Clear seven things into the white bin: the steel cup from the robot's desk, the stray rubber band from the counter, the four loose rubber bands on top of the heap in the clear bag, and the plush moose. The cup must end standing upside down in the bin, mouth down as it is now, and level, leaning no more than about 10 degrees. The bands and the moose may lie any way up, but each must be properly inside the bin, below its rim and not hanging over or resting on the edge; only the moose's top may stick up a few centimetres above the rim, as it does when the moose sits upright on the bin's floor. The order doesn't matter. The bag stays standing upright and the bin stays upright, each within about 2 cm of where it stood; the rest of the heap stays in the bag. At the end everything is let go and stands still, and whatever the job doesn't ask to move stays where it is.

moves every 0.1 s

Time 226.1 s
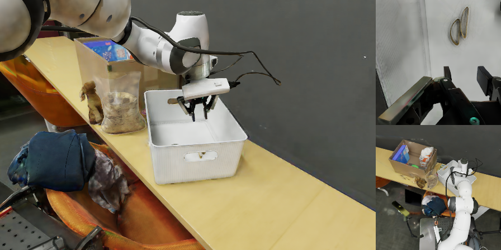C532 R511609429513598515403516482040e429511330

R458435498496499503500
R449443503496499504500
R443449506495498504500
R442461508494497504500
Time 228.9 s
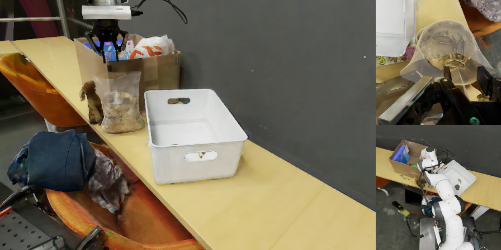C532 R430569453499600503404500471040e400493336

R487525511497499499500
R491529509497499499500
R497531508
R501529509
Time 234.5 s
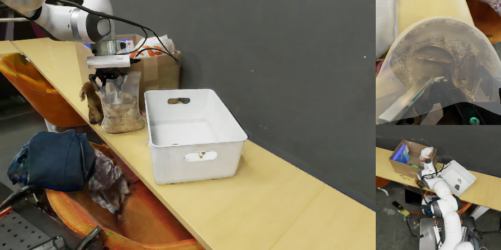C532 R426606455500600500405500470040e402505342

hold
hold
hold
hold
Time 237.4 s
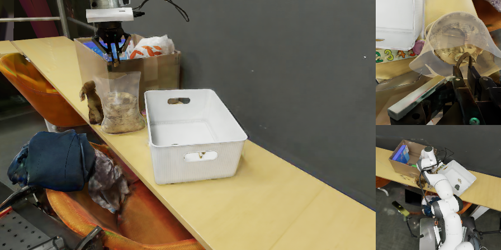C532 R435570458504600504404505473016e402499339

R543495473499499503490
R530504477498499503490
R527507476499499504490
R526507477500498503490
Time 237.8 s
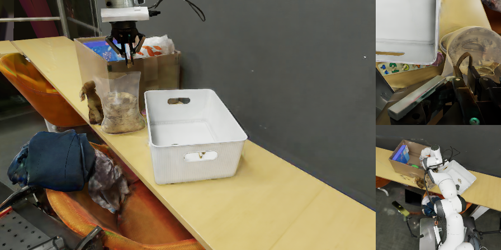C532 R447569453505600503403506475016e405498337

R531506476501498503490
R524504480501498503490
R526506479501498503490
R528508479501499503490
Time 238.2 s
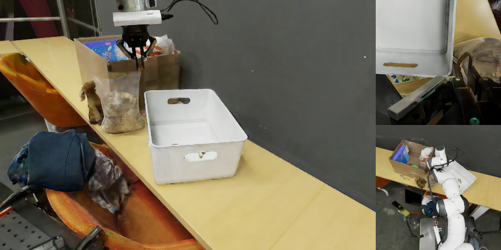C532 R458571448506600503403507477016e409496335

R532510478502499503490
R523509482502498504490
R525511481502498504490
R526513481502498503490
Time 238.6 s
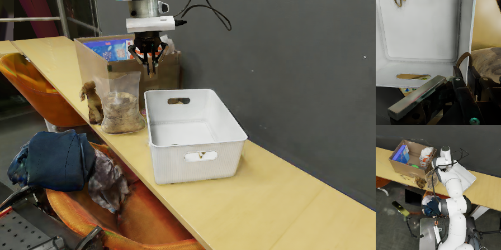C532 R467574444506600503403507478016e412496333

R530515479503499503490
R522513483502499503490
R523517483502499503490
R524520484503499503490
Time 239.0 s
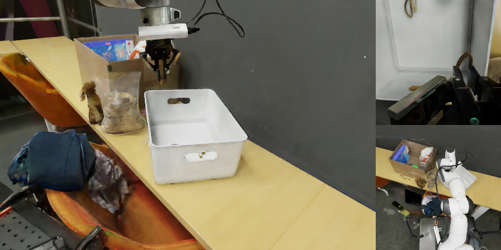C532 R478578438507600503402508481016e416496331

R528524484503499503490
R521521487503498503490
R521527489503498503490
R520532490503498503490
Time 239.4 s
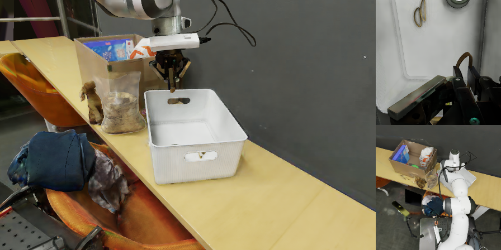C532 R486583433508600504402508482016e419497330

R522538490503498503490
R516532493503498503490
R515536494503498503490
R514539495502497503490
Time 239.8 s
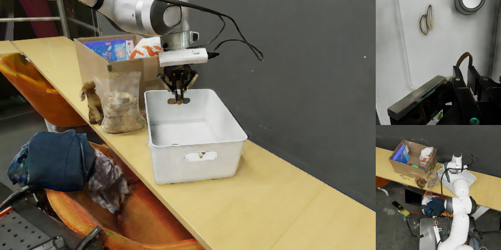C532 R493592430508600504402509483016e422501330

R514544495502497503490
R511536497502497503490
R511539498503497503490
R511541499503497503490
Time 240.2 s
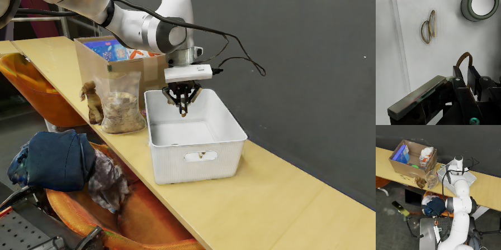C532 R496602428508600504402508483016e424505330

R512546498503497503490
R510537500503498503490
R511539500503498503490
R512540501503498502490
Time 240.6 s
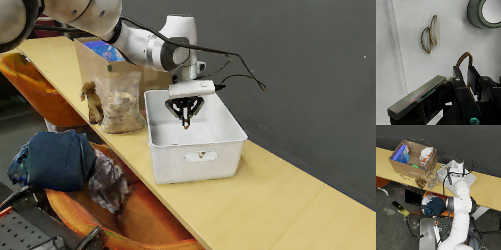C532 R499613426507600503402508483016e426510331

R513542501503497502490
R510534502503497502490
R510531503503498502490
R510527503503498502490
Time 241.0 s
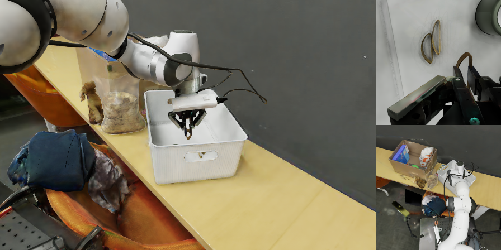C532 R501624425508600503402508482016e428516333

R509524503503498502490
R508520504503498502490
R507518503503498503490
R507517503503498502490
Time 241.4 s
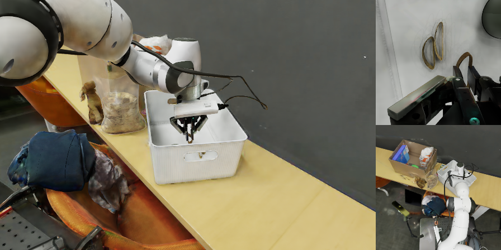C532 R503628424508600503402508482016e429520333

R506516503503498502490
R506516503503498502490
R505515503503498503490
R506515503503498503490
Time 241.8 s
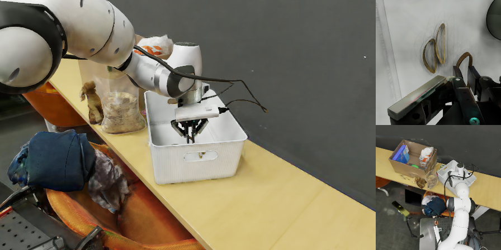C532 R504631424508600503402508482016e430523333

R505514502503498502490
R504512502503498503490
R503509503503498503490
R503507503503498502490
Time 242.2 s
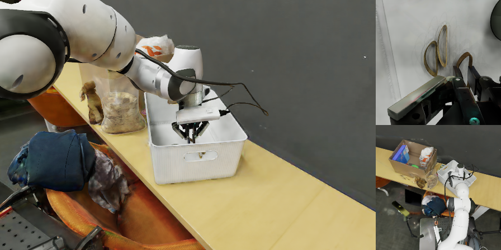C532 R504633424508600504402508482016e430525333

R502506503503498503490
R502506503503498503490
R502506503503498503490
R501505502503498502490
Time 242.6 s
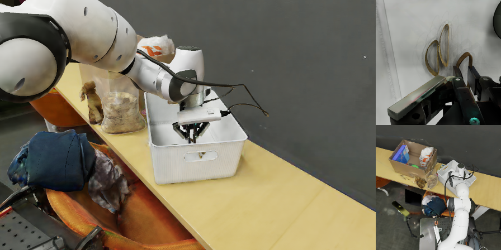C532 R505634424507600505402508481016e431526333

R500504502502499502490
R499502503
R498500503
R498499502
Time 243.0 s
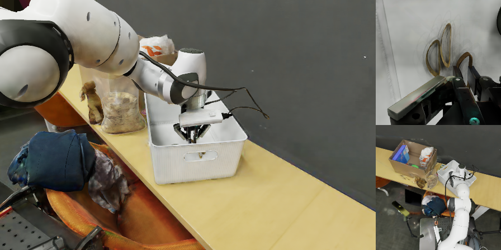C532 R505635425505600506402507481016e432527333

R498499501
hold
hold
R500500498
R500500498
R500500498
R500500498
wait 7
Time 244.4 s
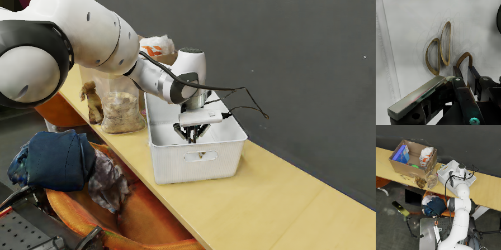C532 R505634425505600507402506481016e432527333

R499500498499500500518
R499500498499500500518
R499500499500500500518
R499500499500500500509
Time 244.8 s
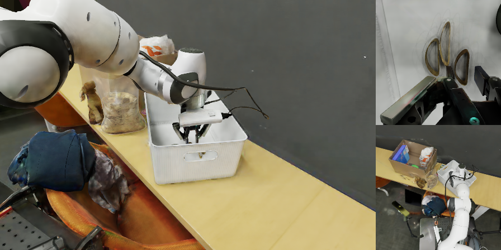C532 R505635425505600507402506481034e432527333

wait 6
R500498500
R500498500
R500498500
R500498500
hold
hold
hold
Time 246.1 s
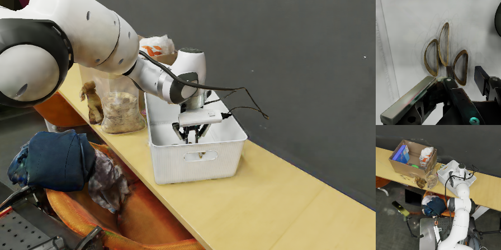C532 R505634425505600506402506481034e432526333

hold
hold
hold
hold
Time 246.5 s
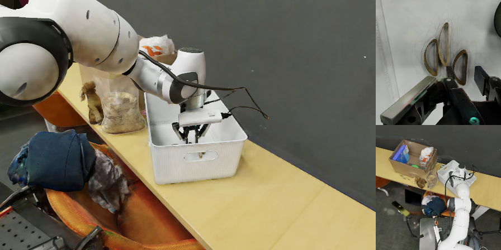C532 R505634425505600507402506481034e431525333

R496478503500500500522
R490456505500500500522
R485436507500500500519
R478425507499500500508
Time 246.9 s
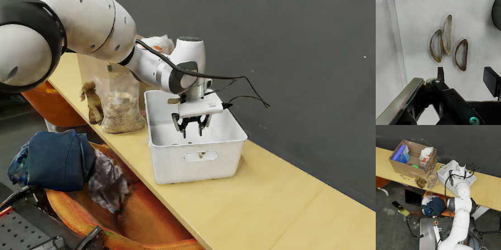C532 R505627427507599508402508480056e431521332

R472422505
R469424503497501502500
R464429504497502503500
R460434506497502503500
